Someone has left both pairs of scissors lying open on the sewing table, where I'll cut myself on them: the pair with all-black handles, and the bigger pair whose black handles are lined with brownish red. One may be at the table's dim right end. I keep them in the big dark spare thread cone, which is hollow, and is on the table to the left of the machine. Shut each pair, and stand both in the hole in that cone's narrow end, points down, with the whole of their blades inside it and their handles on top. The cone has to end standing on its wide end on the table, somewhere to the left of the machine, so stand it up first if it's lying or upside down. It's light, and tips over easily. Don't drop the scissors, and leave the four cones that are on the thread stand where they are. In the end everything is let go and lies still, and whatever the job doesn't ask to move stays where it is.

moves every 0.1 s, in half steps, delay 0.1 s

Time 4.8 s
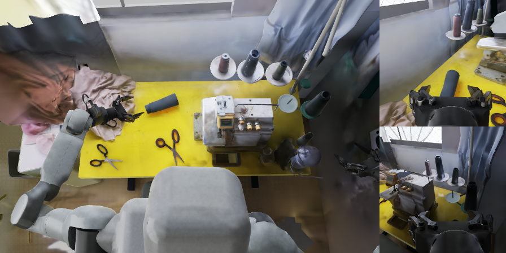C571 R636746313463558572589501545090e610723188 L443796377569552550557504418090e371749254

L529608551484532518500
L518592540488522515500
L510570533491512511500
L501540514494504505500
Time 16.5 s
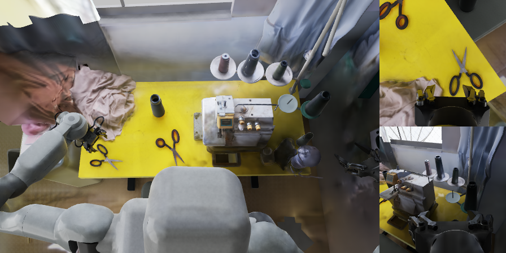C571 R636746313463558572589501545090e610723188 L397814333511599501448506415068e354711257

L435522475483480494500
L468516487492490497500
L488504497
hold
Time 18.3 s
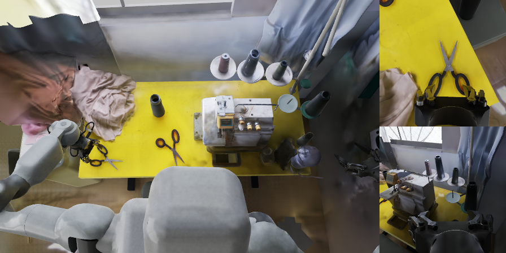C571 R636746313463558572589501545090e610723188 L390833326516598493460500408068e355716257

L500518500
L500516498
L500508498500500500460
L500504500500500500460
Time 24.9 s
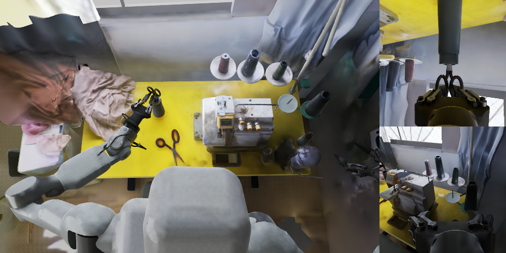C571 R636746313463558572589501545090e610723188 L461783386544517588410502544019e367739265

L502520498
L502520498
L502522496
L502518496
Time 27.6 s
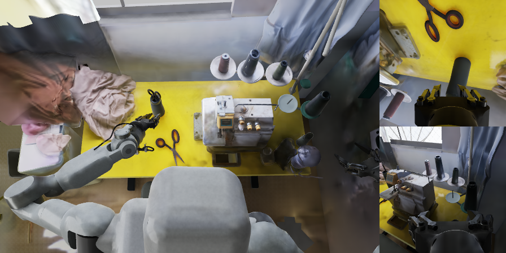C571 R636746313463558572589501545090e610723188 L461801368532568566406529516040e367738266

L521526468456484499519
L515518474454482501513
L516508484456480503519
L513508489456480507513
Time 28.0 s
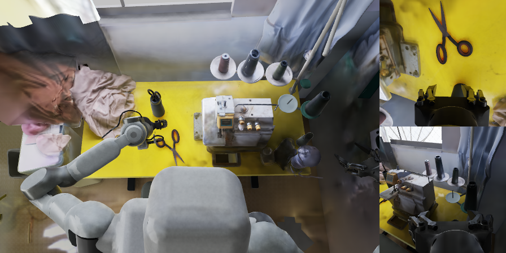C571 R636746313463558572589501545090e610723188 L467809358525589537405531490065e377746276

L513508489455480509508
L509510491453480511500
L507512493455478513500e550464593
L508516495455478515500e534416611
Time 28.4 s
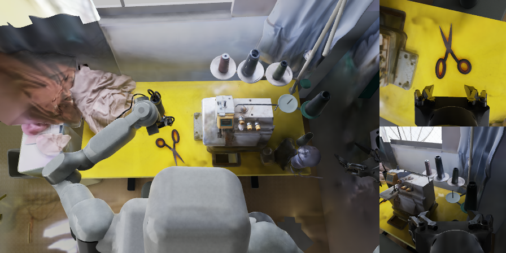C571 R636746313463558572589501545090e610723188 L470812353516598506407517467075e389749290

L496522500465486516500
L490528505477490514500
L494520499487494507500e515474529
L496504504e503482514
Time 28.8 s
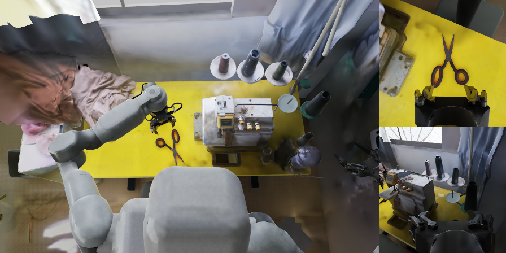C571 R636746313463558572589501545090e610723188 L471816351508598484410501456075e396738305

L497498506
hold
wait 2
L503526492
L508552483
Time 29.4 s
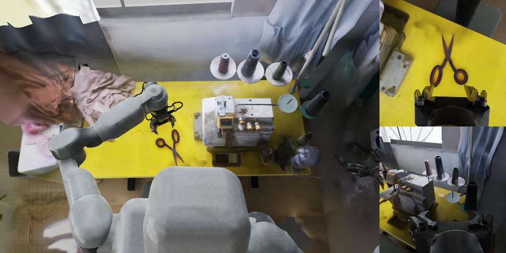C571 R636746313463558572589501545090e610723188 L471817351508598484410500456075e396737307

L504548479
L505540485e499480512
L505536493e498470518
L493536495
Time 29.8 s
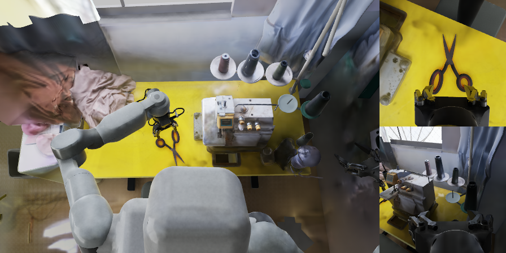C571 R636746313463558572589501545090e610723188 L473826348509598484410501456075e397737307

L498526496
L502522496
L504518496e503482514
L504518496e504476516
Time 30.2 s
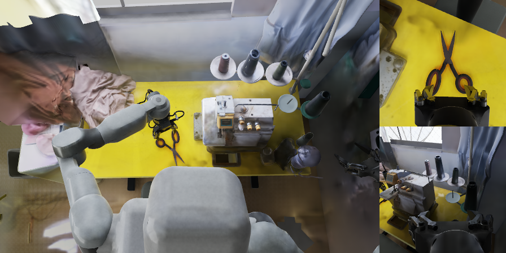C571 R636746313463558572589501545090e610723188 L473832347508598484410500456075e397736308

L498512500
L500514498
L502514498
L504514498e505490510
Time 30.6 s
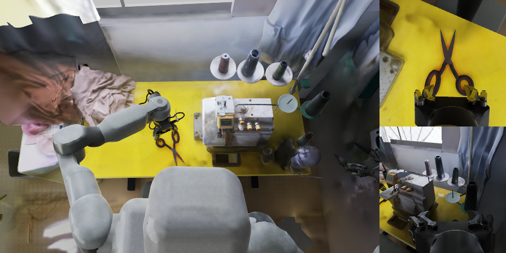C571 R636746313463558572589501545090e610723188 L472835347508598484410500456075e398734310

L504508498502500500460e503486510
L498502502502500502460
L500500500500500500460
L500500498500500500460
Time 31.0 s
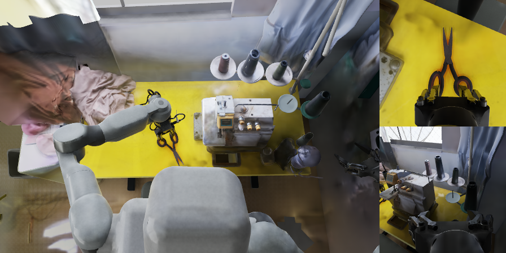C571 R636746313463558572589501545090e610723188 L473836347508598484410500456045e398732311

L500500500500500500467
L500500500500500500475
L500500500500500500475
L502500500500500500475
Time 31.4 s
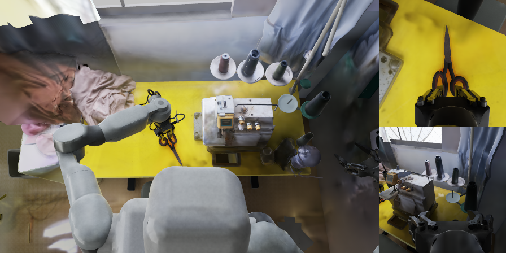C571 R636746313463558572589501545090e610723188 L473836347508598484410500455027e398732310

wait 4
L500488500
L500476500
L496446504504504496490
L493424509509508493490
L484414520522520484490e429444475
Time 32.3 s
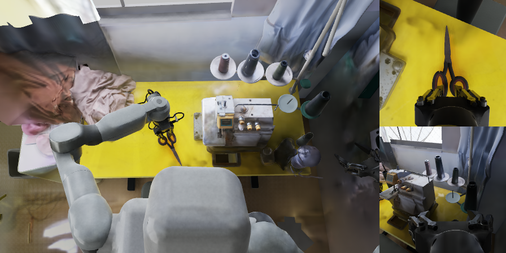C571 R636746313463558572589501545090e610723188 L472831347508598485410501456027e396730310

L478416524534530474490e408444451
L466424524540530476490
L472430521540528476490
L478430520542526480490
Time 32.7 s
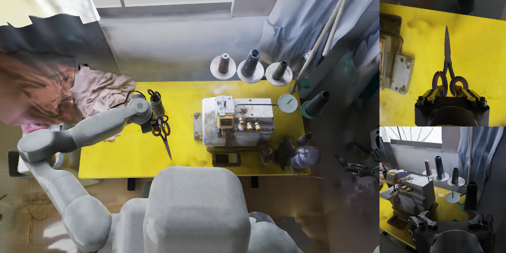C571 R636746313463558572589501545090e610723188 L467816353522598504406522474027e379720301

L474430523546522483490
L482426518549518487490
L483426514547514491490
L491420513550514495490
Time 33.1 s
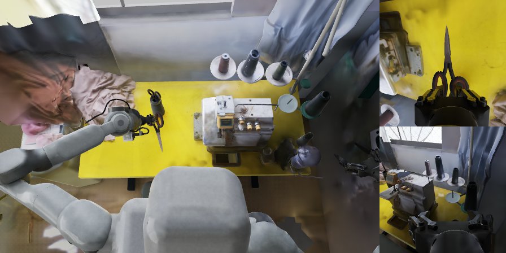C571 R636746313463558572589501545090e610723188 L461799360537586536408538503027e363714282

L487420513550512497490e466488425
L491420509550510499490e472490428
L491420509550508501490
L495420507551510503490
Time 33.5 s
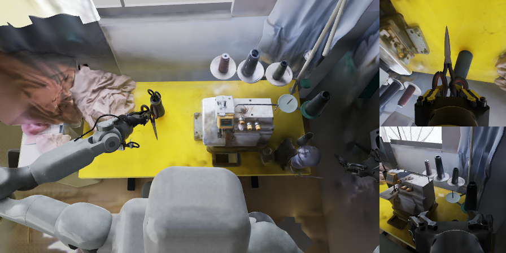C571 R636746313463558572589501545090e610723188 L457782365541566563409533525027e357710267

L490424505551508503490
L490430503549506505490
L490430503549506507490
L490430505549504507490
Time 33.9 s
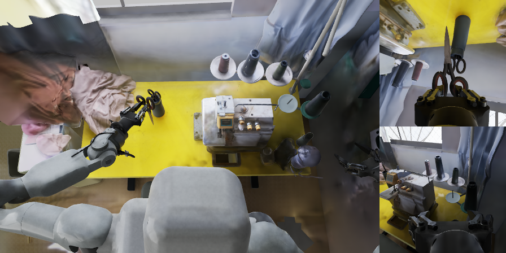C571 R636746313463558572589501545090e610723188 L455765367543539581410517540027e354707259

L487434509549504509490
L494456517539502508490
L497476526527498505490
L502490518512500503490
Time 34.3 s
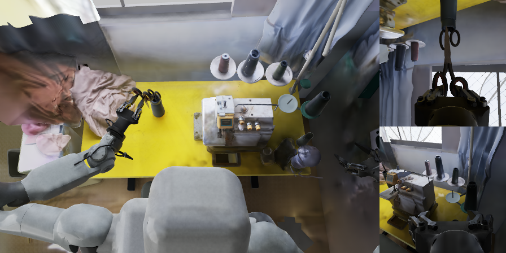C571 R636746313463558572589501545090e610723188 L454752370544513589410498544027e354707258

L499500506
hold
hold
hold
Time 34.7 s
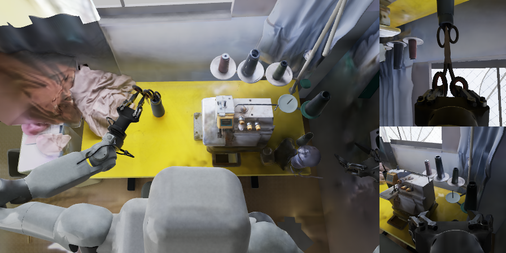C571 R636746313463558572589501545090e610723188 L454752372544511589410496544027e355709261

L513502525
L523508548
L523516548
L514526539
L506542521
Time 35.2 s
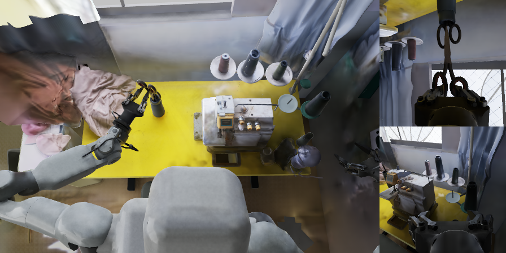C571 R636746313463558572589501545090e610723188 L458754378544511589411496545027e357713266

L501552510
L498568504
L499574506
L498560504e515536506
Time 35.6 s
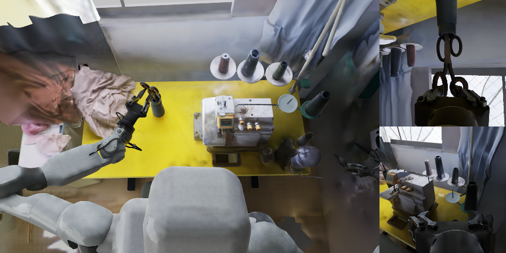C571 R636746313463558572589501545090e610723188 L459765381544510589411496545027e360719271

L496552504498498496490e512536499
L497546506497500492490
L497546506495500492490
L495530507
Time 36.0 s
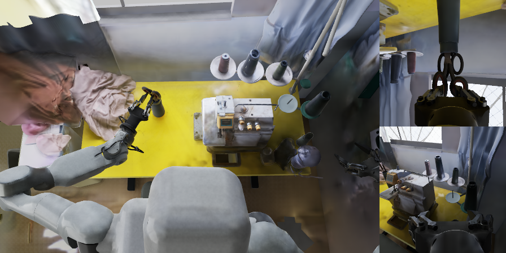C571 R636746313463558572589501545090e610723188 L459776382544510589411500545027e362725272

L498524504498500496490
L500524502
L500524502498500496490e507524489
L500520500e505524485
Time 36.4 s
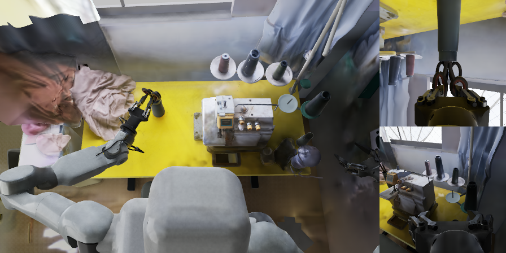C571 R636746313463558572589501545090e610723188 L458780383544510589410502544027e364727273

L498512502500500496490
L500510504
L500510504498500496490
L500512502
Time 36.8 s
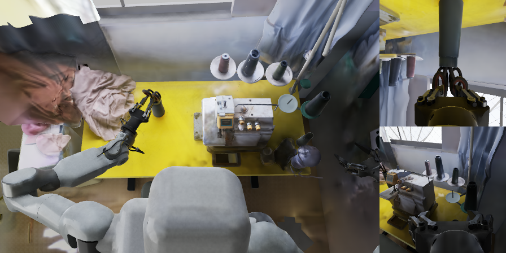C571 R636746313463558572589501545090e610723188 L458784383545511589411505545027e365731272

L502508502e505518487
L502504500500500498514e503516488
L500500500500500498508
L500498502500500500505
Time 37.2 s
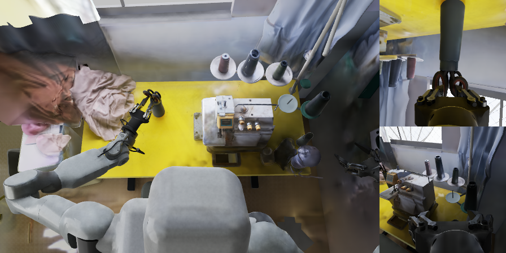C571 R636746313463558572589501545090e610723188 L459786383545511588411507545031e365733270

hold
hold
hold
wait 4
L493500487
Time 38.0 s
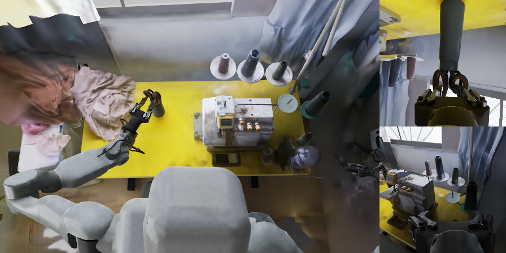C571 R636746313463558572589501545090e610723188 L459786383545511588411507545034e365733270

L485502471
L472504447
L466506427
L463506419e473476438
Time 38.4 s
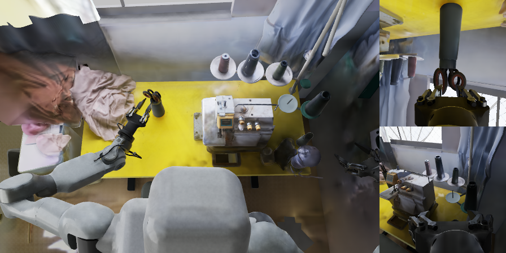C571 R636746313463558572589501545090e610723188 L455785378545510589411506545034e363731267

L465504419e475476438
L481500452
L496500484
hold
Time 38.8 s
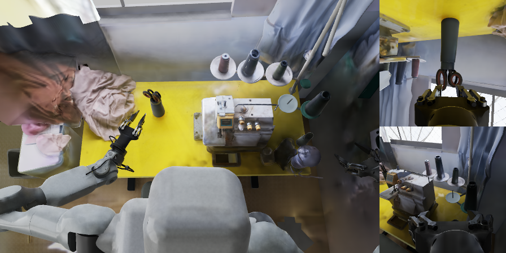C571 R636746313463558572589501545090e610723188 L449786364545511588411507545034e358725257

hold
hold
hold
hold
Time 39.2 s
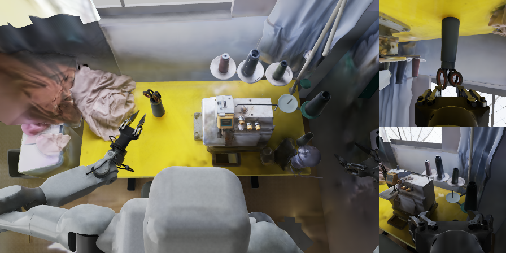C571 R636746313463558572589501545090e610723188 L449786364545511588411507545034e358725257

hold
hold
hold
hold
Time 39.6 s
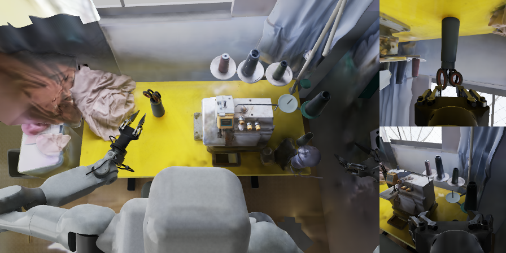C571 R636746313463558572589501545090e610723188 L449786364545511588411507545034e358725257

hold
hold
hold
hold
